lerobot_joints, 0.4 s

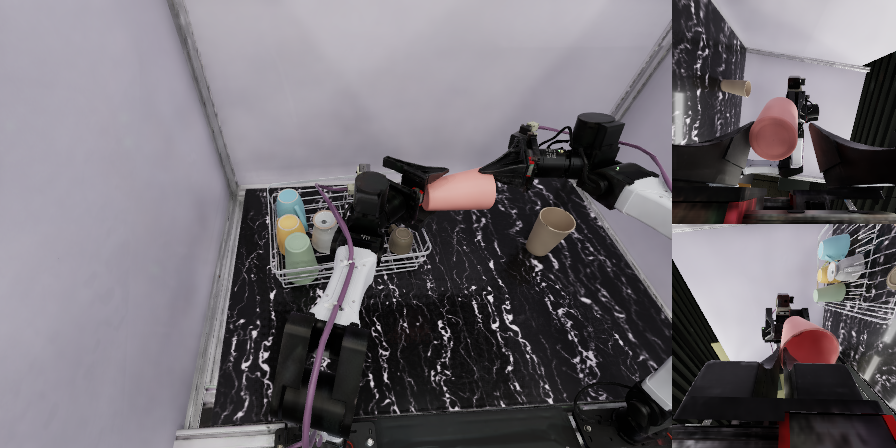R joints 14 102 91 -5 -57 81, 403 -35 360, 30 94 -14, -11 -11 -99, 5. L joints -17 85 60 18 30 -94, 390 64 327, 67 -73 -10, 15 1 99, 87. Camera -115 290 836, 64 -3 -77, -5 -100 0
{"right_j1.pos": 14.0, "right_j2.pos": 102.5, "right_j3.pos": 91.3, "right_j4.pos": -5.3, "right_j5.pos": -57.1, "right_j6.pos": 80.8, "right_grip.pos": 5, "left_j1.pos": -17.4, "left_j2.pos": 84.7, "left_j3.pos": 60.1, "left_j4.pos": 18.2, "left_j5.pos": 30.0, "left_j6.pos": -93.7, "left_grip.pos": 100}

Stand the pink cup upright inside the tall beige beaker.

{"right_j1.pos": 10.4, "right_j2.pos": 101.2, "right_j3.pos": 96.5, "right_j4.pos": -22.7, "right_j5.pos": -54.5, "right_j6.pos": 66.1, "right_grip.pos": 0, "left_j1.pos": -10.5, "left_j2.pos": 80.8, "left_j3.pos": 59.2, "left_j4.pos": 8.8, "left_j5.pos": 34.1, "left_j6.pos": -85.0, "left_grip.pos": 100}
